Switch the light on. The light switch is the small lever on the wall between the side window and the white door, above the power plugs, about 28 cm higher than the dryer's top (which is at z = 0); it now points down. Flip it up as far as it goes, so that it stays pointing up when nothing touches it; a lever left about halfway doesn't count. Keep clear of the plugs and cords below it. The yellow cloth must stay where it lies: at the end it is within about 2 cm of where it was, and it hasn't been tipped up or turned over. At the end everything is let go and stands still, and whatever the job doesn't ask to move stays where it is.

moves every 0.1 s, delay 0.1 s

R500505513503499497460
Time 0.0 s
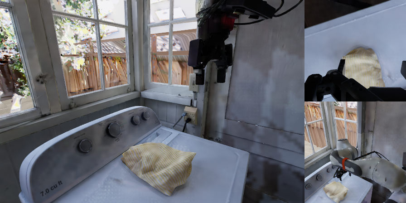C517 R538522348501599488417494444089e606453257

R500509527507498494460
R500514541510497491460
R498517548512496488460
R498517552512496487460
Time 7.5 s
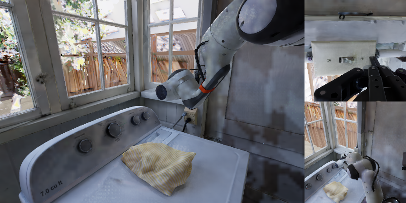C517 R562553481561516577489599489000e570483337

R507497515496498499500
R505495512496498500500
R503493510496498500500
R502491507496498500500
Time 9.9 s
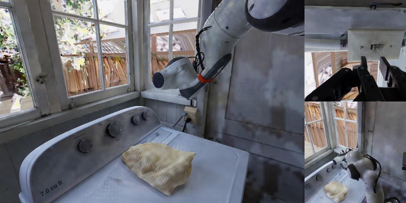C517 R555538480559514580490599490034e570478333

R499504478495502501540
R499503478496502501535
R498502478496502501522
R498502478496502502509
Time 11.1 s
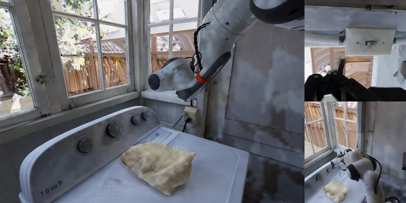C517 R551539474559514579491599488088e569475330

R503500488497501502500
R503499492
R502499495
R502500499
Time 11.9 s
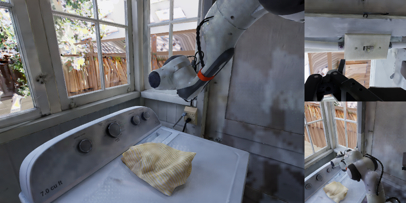C517 R553538470560517578489598487088e570473327

R498502504
R498502504
R498502504
R498501503
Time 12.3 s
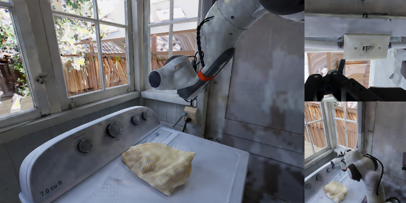C517 R553539470560518578489598486088e570473327

R498501503
R498500503
R499500503
R499500503
R499500502
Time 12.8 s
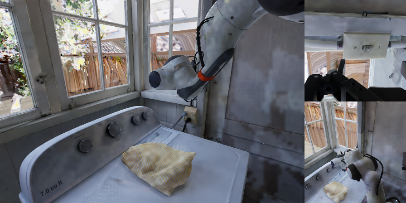C517 R552539470560518578489598486088e570473328

hold
hold
hold
hold
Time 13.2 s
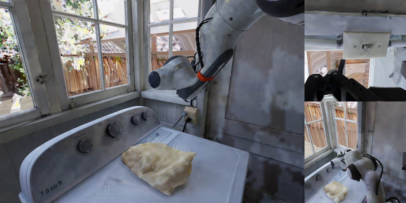C517 R552539471560518578489598486088e570473328

hold
hold
hold
hold
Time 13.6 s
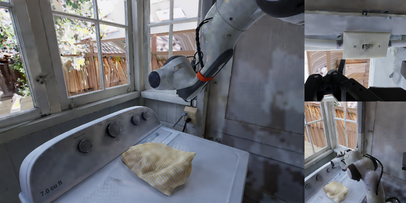C517 R552539471560518578489598486088e570473328

done
